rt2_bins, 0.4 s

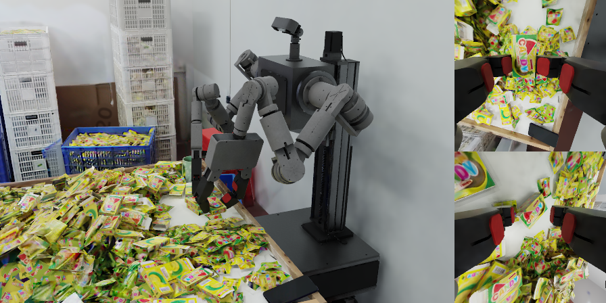R 420 -15 55, 19 56 -81, 25 77 59, 105. L 434 303 148, 16 -24 -96, -99 -10 -14, 28. Camera 903 1675 883, -32 -88 -34, -94 34 0

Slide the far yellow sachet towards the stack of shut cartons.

0 107 134 128 130 127 123 1 128 128 128 128 128 128 211
